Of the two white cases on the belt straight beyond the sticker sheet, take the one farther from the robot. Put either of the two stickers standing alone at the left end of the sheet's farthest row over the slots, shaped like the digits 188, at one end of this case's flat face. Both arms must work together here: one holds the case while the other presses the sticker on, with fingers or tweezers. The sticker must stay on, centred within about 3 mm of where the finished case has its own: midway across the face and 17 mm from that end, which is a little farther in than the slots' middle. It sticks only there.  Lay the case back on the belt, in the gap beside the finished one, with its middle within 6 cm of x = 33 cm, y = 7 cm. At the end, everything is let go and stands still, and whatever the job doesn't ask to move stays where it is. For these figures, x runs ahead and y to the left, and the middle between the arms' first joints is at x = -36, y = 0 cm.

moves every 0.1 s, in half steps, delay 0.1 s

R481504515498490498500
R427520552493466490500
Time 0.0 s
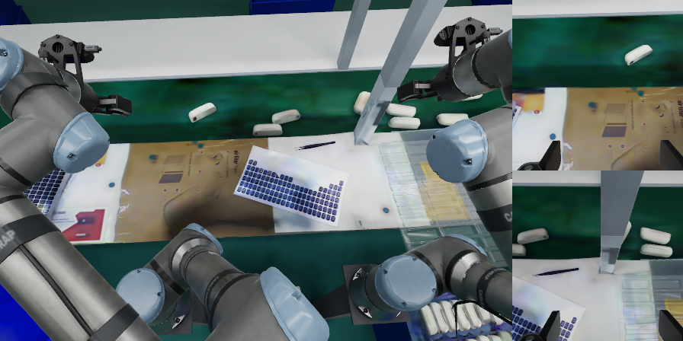C562 R592639368497589546600501505088 L414637358498589546600500503087

R352544599485434479500
R271572634478402469500
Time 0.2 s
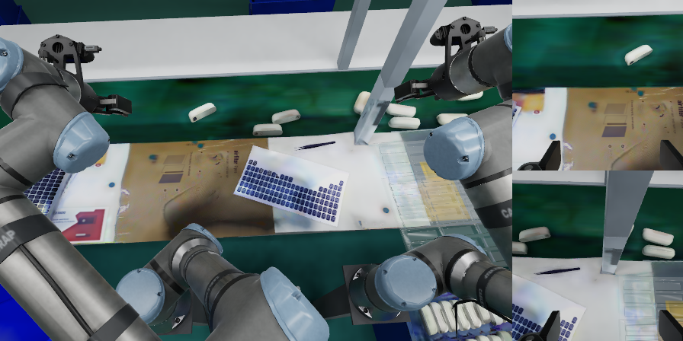C562 R587640371496589544599499513088 L414637358498589546600500503087

R297566614482416473500
R259588613480404471500
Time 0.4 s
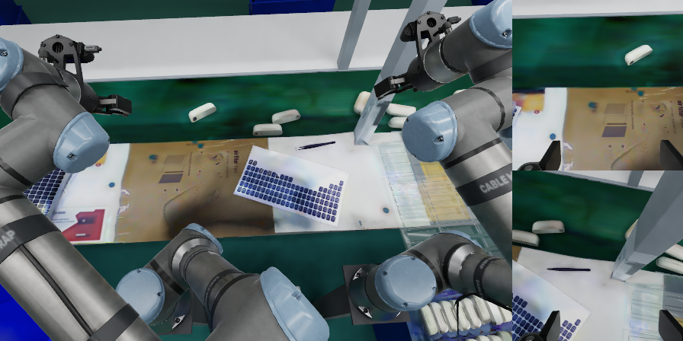C562 R574644380493592539594493533088 L414637358498589546600500503087

R319568577485430479500
R305580570485426479500
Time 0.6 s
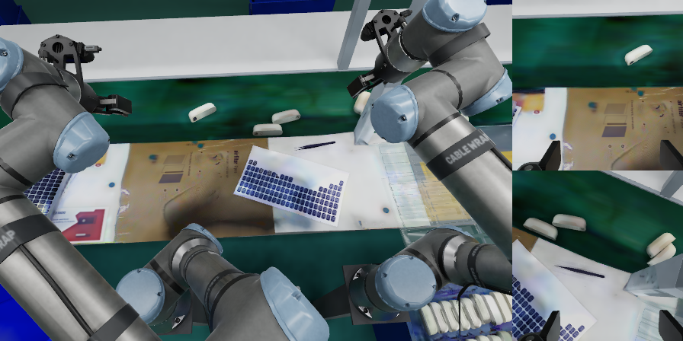C562 R561649386492594534586490550088 L414637358498589546600500503087

R333574552487436483500
R374556536491452487500
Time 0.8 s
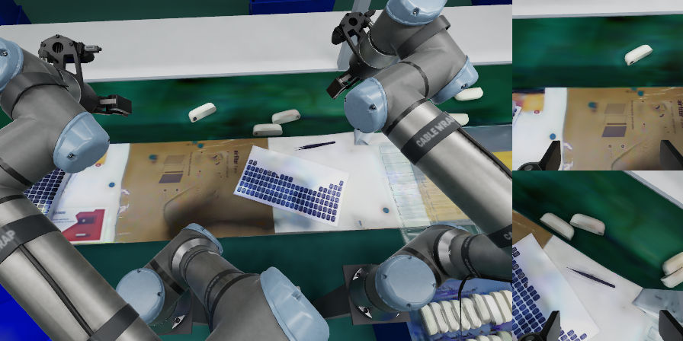C562 R550654390491595530578488562088 L414637358498589546600500503087

R416538523495468492500
R453520511496482496500
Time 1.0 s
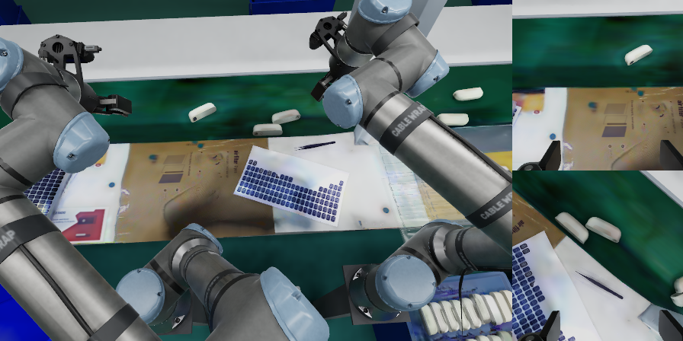C562 R543657392491596527571487569088 L414637358498589546600500503087

R476510507498492498500
R488504503
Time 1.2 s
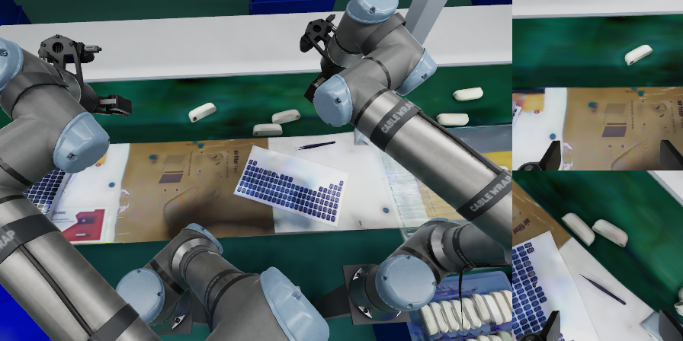C562 R541658392491596526569487572088 L414637358498589546600500503087

R494502502
hold
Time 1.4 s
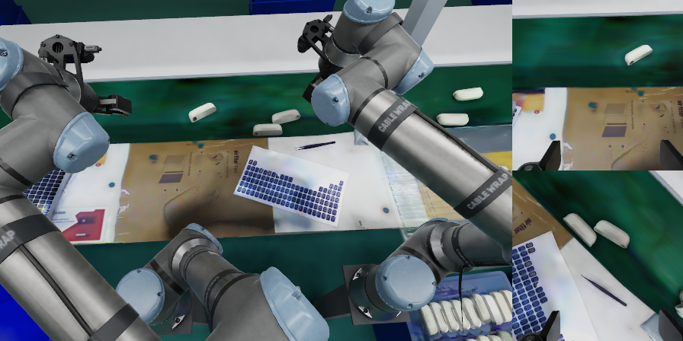C562 R540659392491596526568487572088 L414637358498589546600500503087

hold
hold
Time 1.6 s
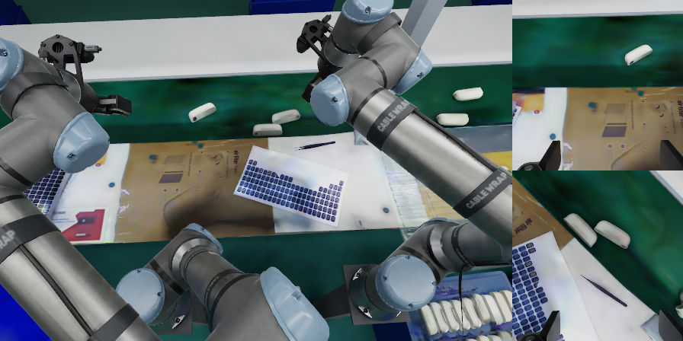C562 R540659392491596526568487572088 L414637358498589546600500503087

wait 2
R500500504500498500500
R495508512498492498500
R488520525496484496500
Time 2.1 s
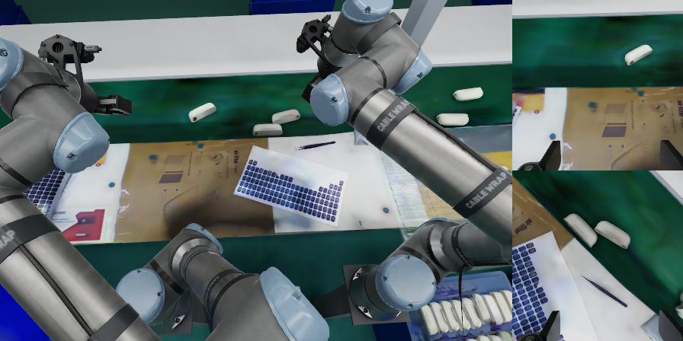C562 R540659392491596526568487572088 L414637358498589546600500503087

R479538543494474494500
R472556562493464492500
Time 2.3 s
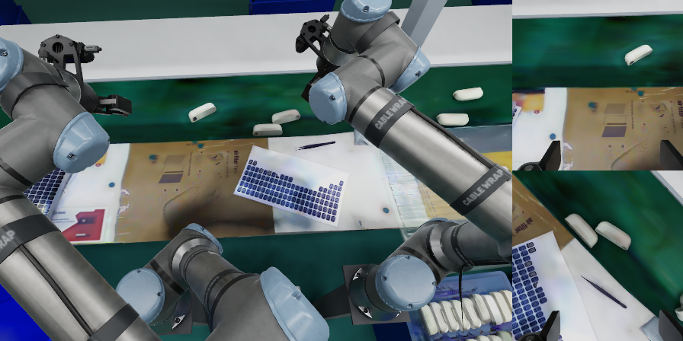C562 R539660394491597524565487575088 L414637358498589546600500503087

R465574578491454491500
R462594594489444489500
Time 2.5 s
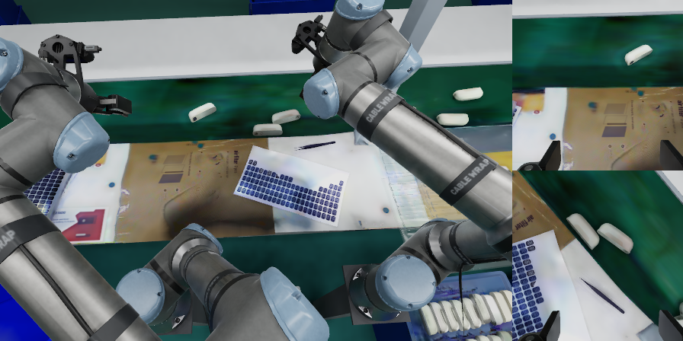C562 R536665399490597521556488582088 L414637358498589546600500503087

R460612604489436489500
R461630612487432491500
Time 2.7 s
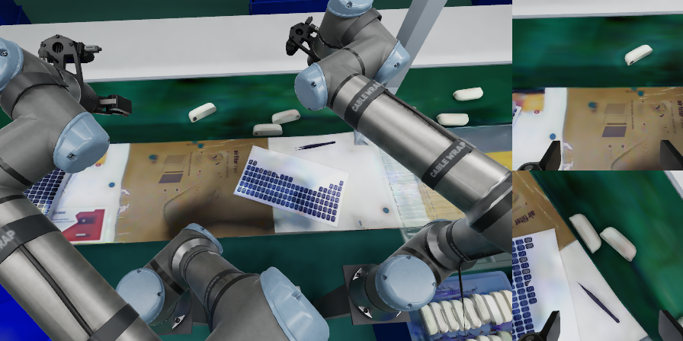C562 R535669404490598519548488587088 L414637358498589546600500503087

R465646618486428493500
R471660618486426495500
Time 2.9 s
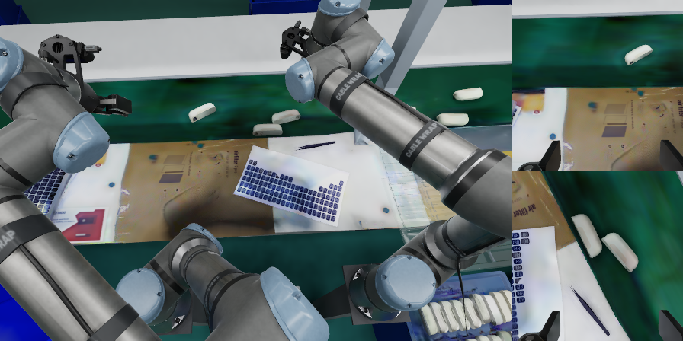C562 R532677411490598514535490593088 L414637358498589546600500503087

R477670617486424497500
R483676611486426499500
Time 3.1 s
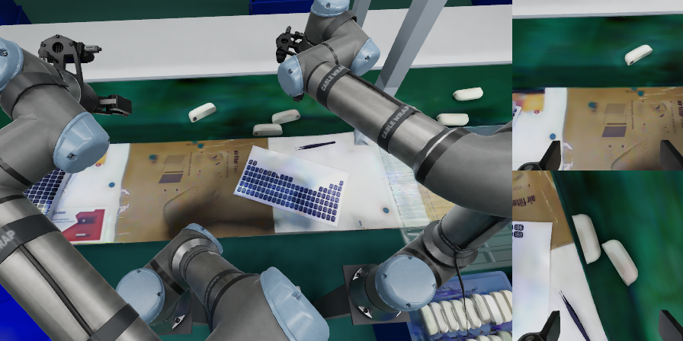C562 R530686418489599510520493598088 L414637358498589546600500503087

R490676604488428501500
R496672592488434503500
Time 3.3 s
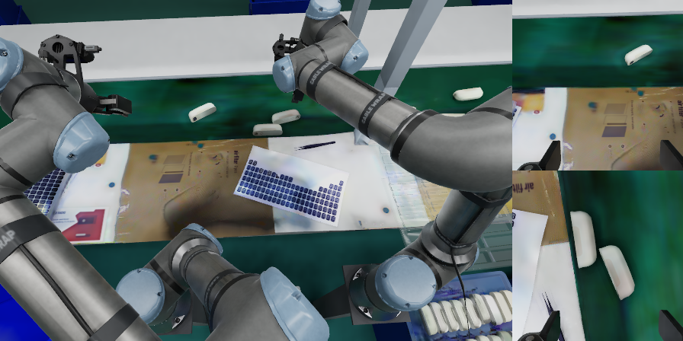C562 R529697425488599505504495600088 L414637358498589546600500503087

R501662580490440503500
R504644566492448505500
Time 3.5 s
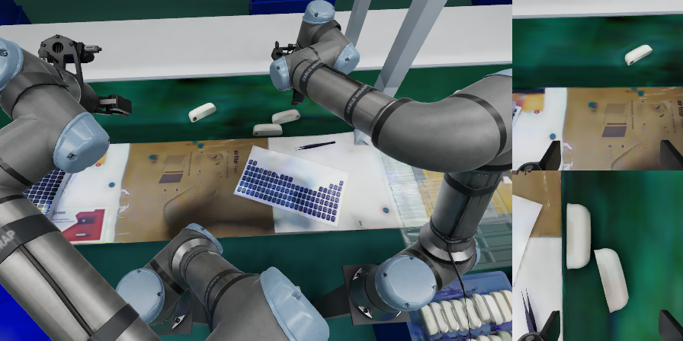C562 R529707430487599501490498600088 L414637358498589546600500503087

R505620550494458506500
R506590536496470504500
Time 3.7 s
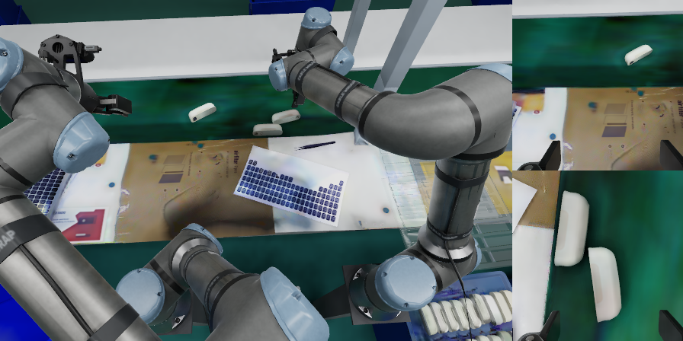C562 R529715434486599498480499598088 L414637358498589546600500503087

R505558522498482502500
R503536512498490502500
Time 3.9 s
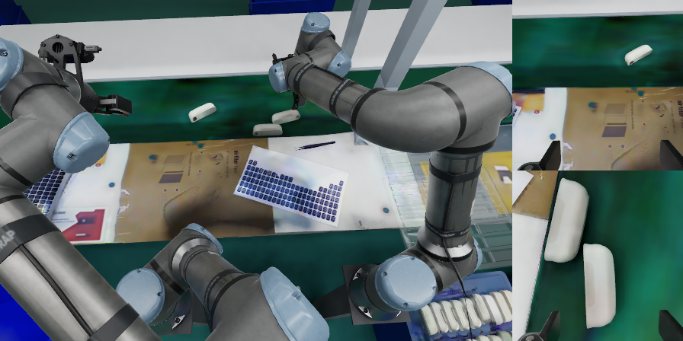C562 R529720436485599496474500597088 L414637358498589546600500503087

R502518506
R502510502
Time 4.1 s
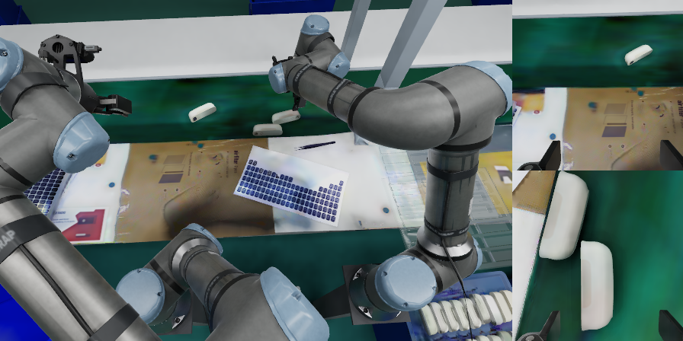C562 R530722437485599496472500596088 L414637358498589546600500503087

R502506502
R502504500
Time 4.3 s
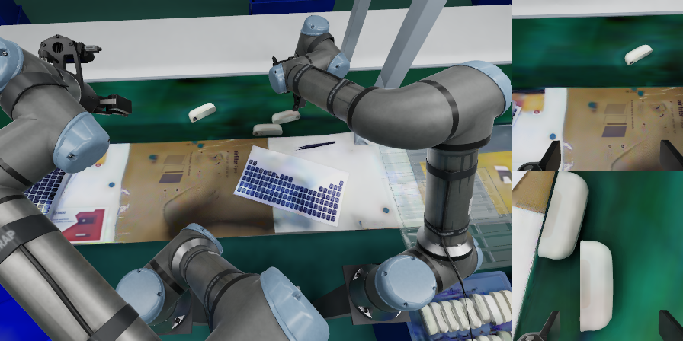C562 R530722437485599495472500596088 L414637358498589546600500503087

hold
hold
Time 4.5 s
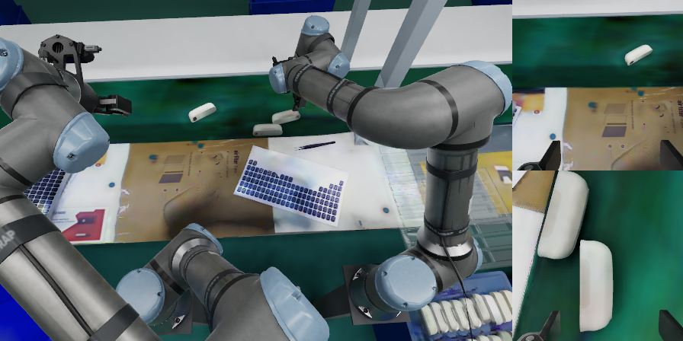C562 R530723437484599495472500596088 L414637358498589546600500503087

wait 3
L500502502
L502504506498498498500
L503510512498494494500
L505520520497490490500
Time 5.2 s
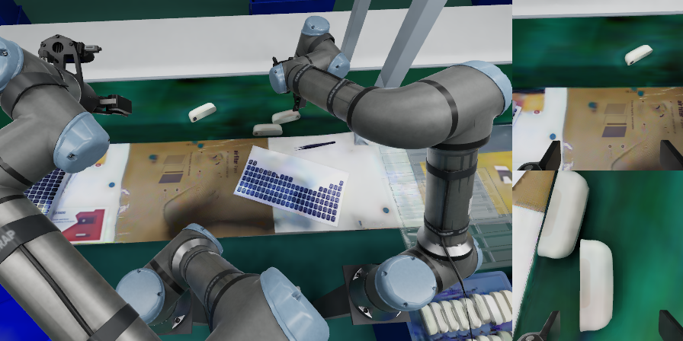C562 R530723437484599495472500596088 L414637358498589546600500504087

L508528531495486486500
L514538539491484483500
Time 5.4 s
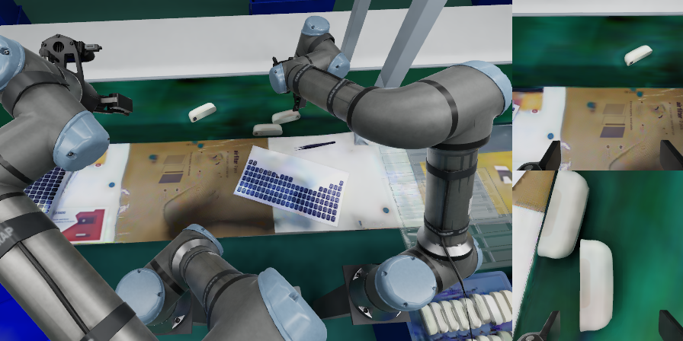C562 R530723437484599495472500596088 L414638360499589546600498506087

L519548549489480479500
L527558558487476477500
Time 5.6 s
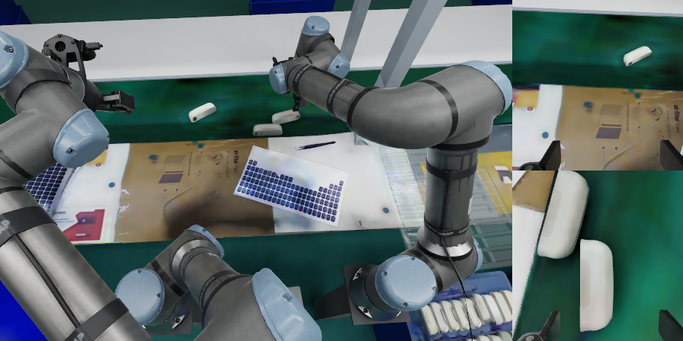C562 R530723437485599495472500596088 L415641362501590544599494510087

L534568564485472477500
L542578571484468475500
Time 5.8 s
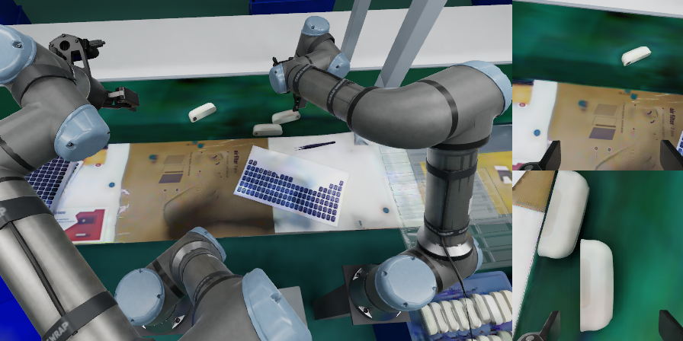C562 R530723437485599495472500596088 L416644366503591542598489515087

L551588575480464475500
L563598578478462475500
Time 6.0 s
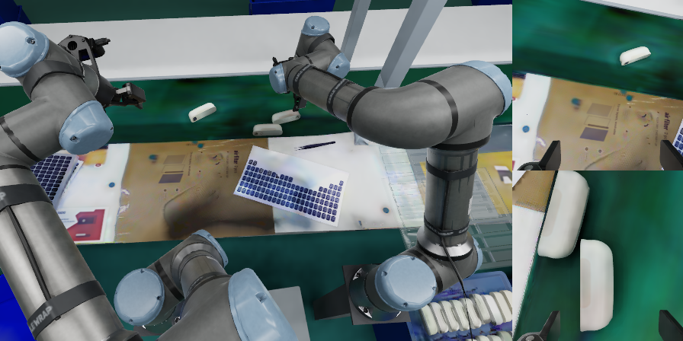C562 R530723437485599495472500596088 L419649370505592539596485522087

L575608581476460474500
L587616580475458476500
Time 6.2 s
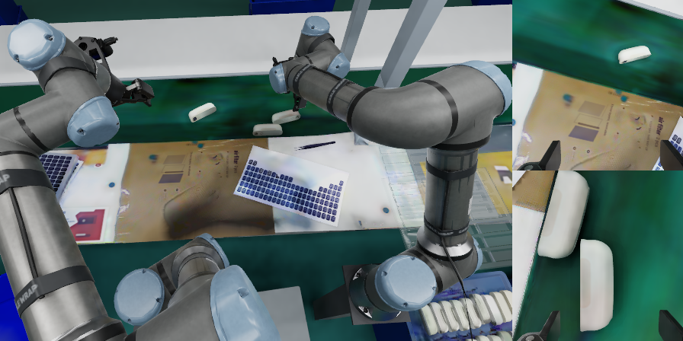C562 R530723437485599495472500596088 L422655375507593535593481531087

L599626578473456478500
L612632573473454482500
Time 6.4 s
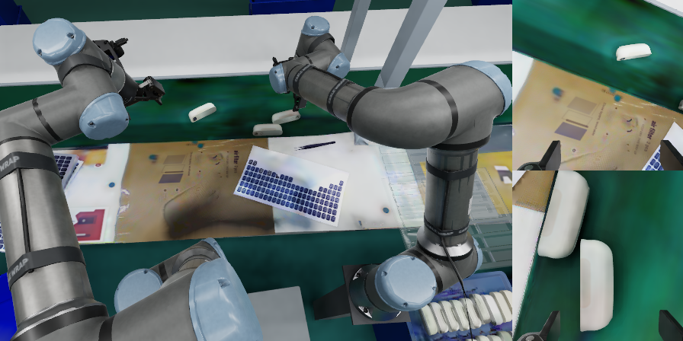C562 R530723437485599495472500596088 L428662380509595531589478540087

L622640566471454484500
L631644558471452488500
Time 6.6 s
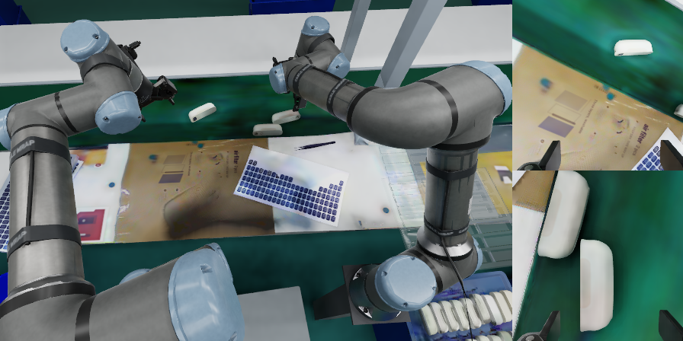C562 R530723437485599495472500596088 L434670384510596526584477550087

L639648549473452490500
L644652537472452492500
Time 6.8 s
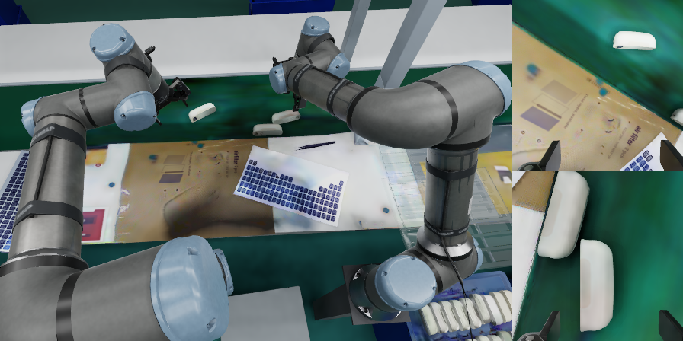C562 R530723437485599495472500596088 L442678388511597521578479559087

L649652525474452496500
L651652515474454498500
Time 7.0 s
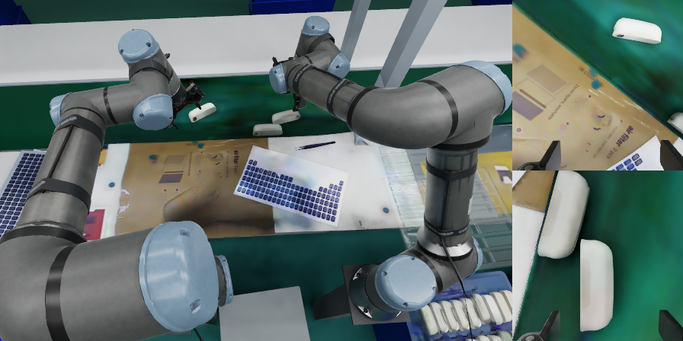C562 R530723437485599495472500596088 L451687390510598517571481568087

L650650503476454501500
L647648493478456503500
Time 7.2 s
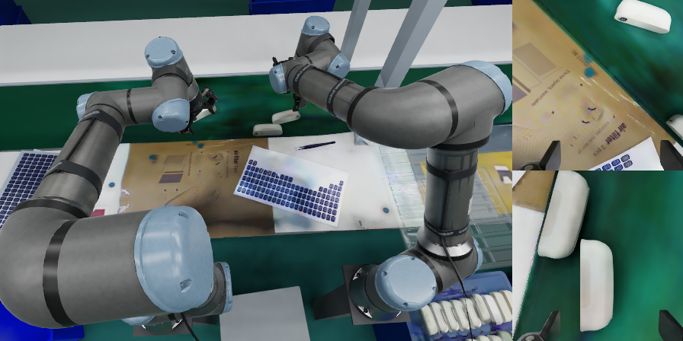C562 R530723437485599495472500596088 L460696391509599512564485575087

L641642483482458505500
L632636476484462507500
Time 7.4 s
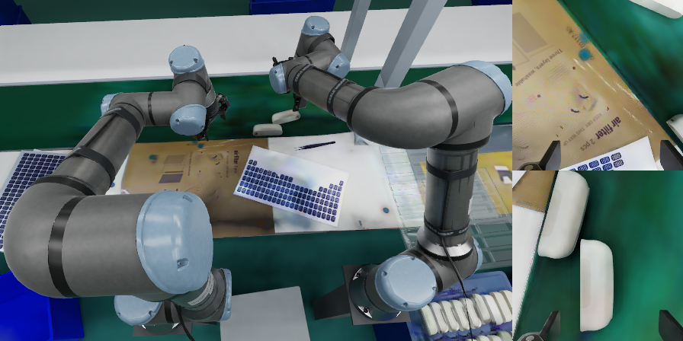C562 R530723437485599495472500596088 L469705391508599509557489582087

L624626470485464509500
L612616465487468509500
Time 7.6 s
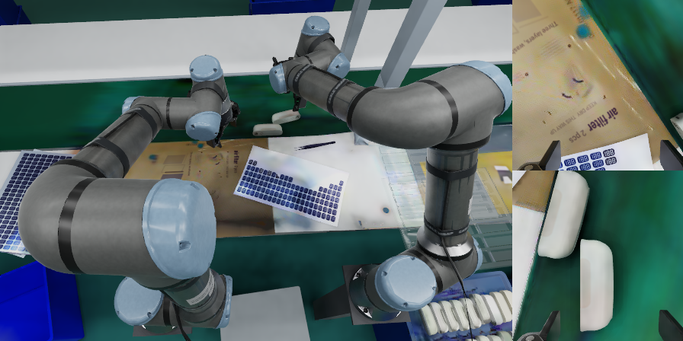C562 R530723437485599495472500596088 L476713390506600506550492586087

L600606464489470509500
L586592465492474507500
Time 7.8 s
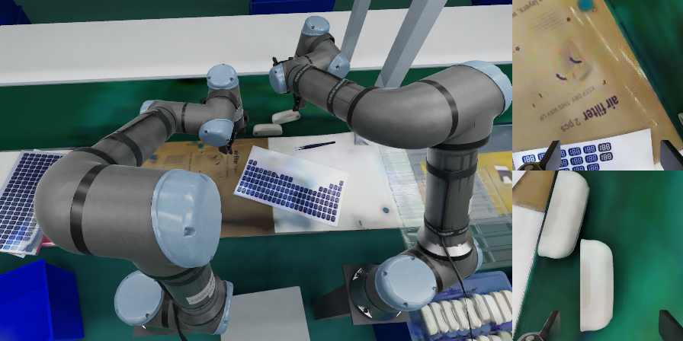C562 R530723437485599495472500596088 L483720388503600504544495590087

L572578466494478506500
L556562471496482506500
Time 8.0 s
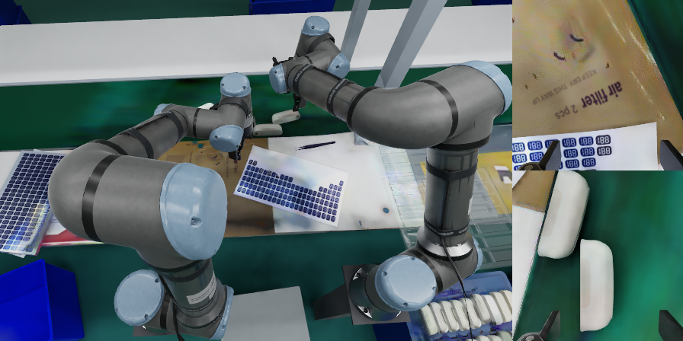C562 R530723437485599495472500596088 L488725386502600502539497592087

L539546478496488504500
L525530486498492504500
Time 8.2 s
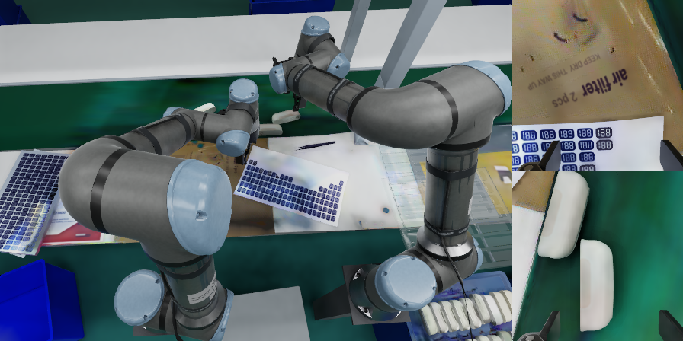C562 R530723437485599495472500596088 L491728384501600501536499593087

L515518491
L508510495
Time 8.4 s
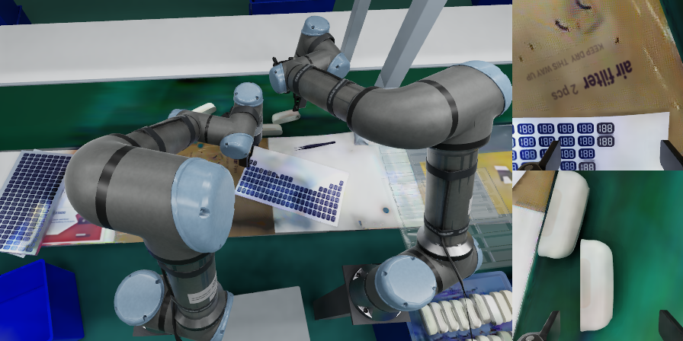C562 R530723437485599495472500596088 L493730383500600501535499594087

L504506496
L502504498
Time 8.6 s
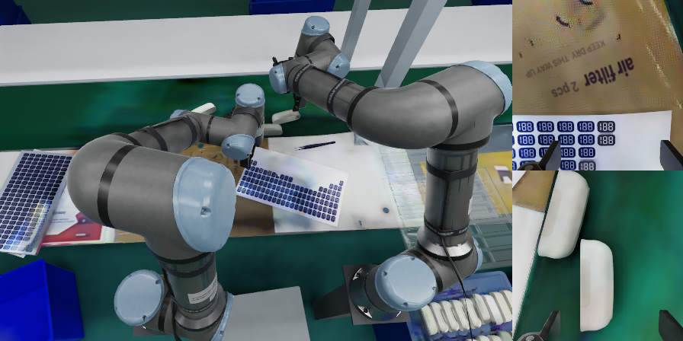C562 R530723437485599495472500596088 L493730383500600501534499594087

hold
hold
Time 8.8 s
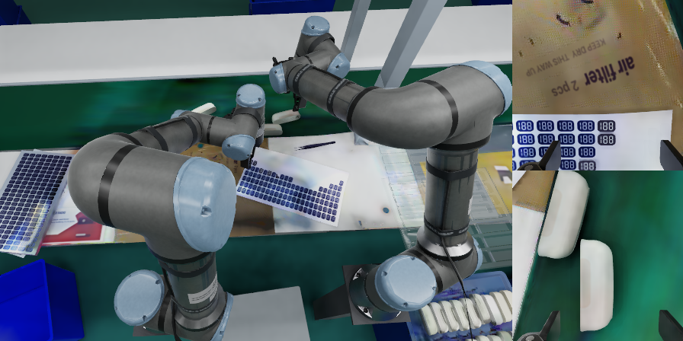C562 R530723437485599495472500596088 L493731383499600501534500594087

hold
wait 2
R494508494500500500475 L494506502500500498460
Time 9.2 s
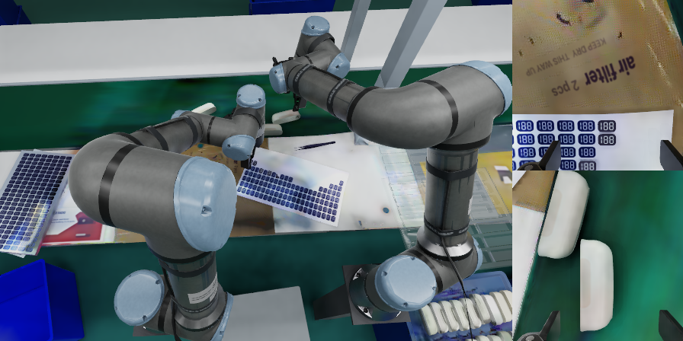C562 R530723437485599495472500596088 L493731383499600501534500594087

R489516487500500500475 L490514503500500498460
R483526483500500500475 L486520505500498498460
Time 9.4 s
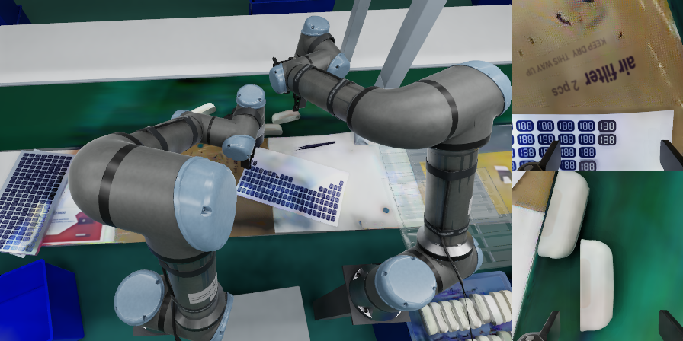C562 R529723436485599495472500596082 L493732383500600501534499594080

R479532477 L482524507
R478534475500500500488 L482528507500498500460
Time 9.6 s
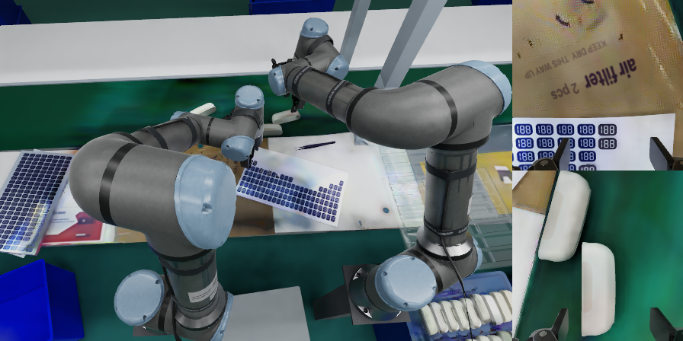C562 R528725435484599495472500596063 L492733383500600501534499594059

R481530479 L484522505500498500469
R485534485 L488518503500498500481
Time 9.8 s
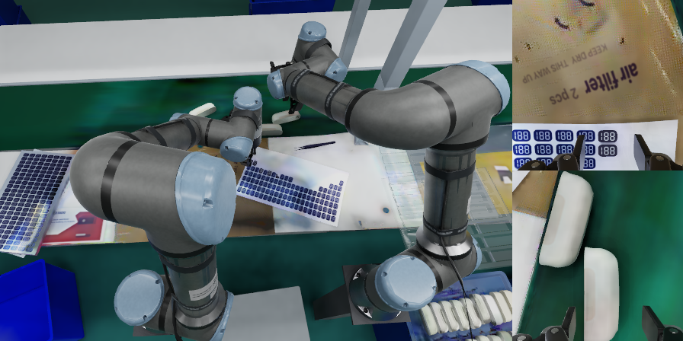C562 R527726434484599495472500596063 L491734384500600501534499594047

R489538489 L492514502500498500481
R490544493 L496510502500500500494
